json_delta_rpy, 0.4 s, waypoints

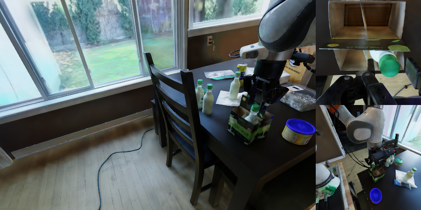R 373 -104 171, 0 0 -100, -100 6 0, 44. Camera 105 394 494, 77 -33 -54, -44 -89 -8

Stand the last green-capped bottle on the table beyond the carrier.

{"arm": {"position": {"x": 0.6, "y": 1.5, "z": -11.5}, "rotation": {"roll": 0.1, "pitch": 0.1, "yaw": -0.1}}}
